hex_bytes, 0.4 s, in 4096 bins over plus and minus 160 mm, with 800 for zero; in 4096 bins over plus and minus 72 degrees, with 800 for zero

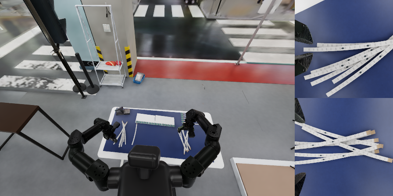R 357 1248 579, 0 100 0, -100 0 -4, 95. L -359 1281 510, 0 100 1, 87 1 -49, 20. Camera 1308, -1 76 65, 100 2 0

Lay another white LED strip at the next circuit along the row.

8008008008008008000137F87FF86A8007FE7FEF59
